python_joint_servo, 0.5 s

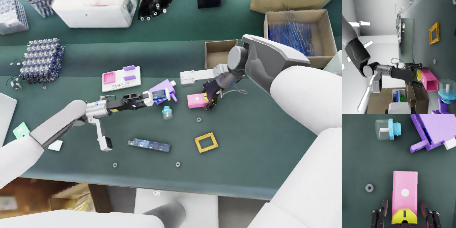R joints 87 40 -126 -67 45 -2 51, 463 -184 29, -4 41 -91, 100 10 0, 62. L joints -32 39 63 -69 67 -44 39, 420 13 130, 20 -98 1, 2 0 -100, 40. Camera 152 -204 737, 33 19 -92, 6 -98 -18
right.servo_j([1.513, 0.696, -2.197, -1.169, 0.788, -0.028, 0.884])
right.gripper.move(0.062)
left.servo_j([-0.567, 0.678, 1.097, -1.206, 1.170, -0.760, 0.681])
left.gripper.move(0.040)

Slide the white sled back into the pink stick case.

right.servo_j([1.504, 0.689, -2.196, -1.161, 0.792, -0.034, 0.882])
left.gripper.move(0.028)
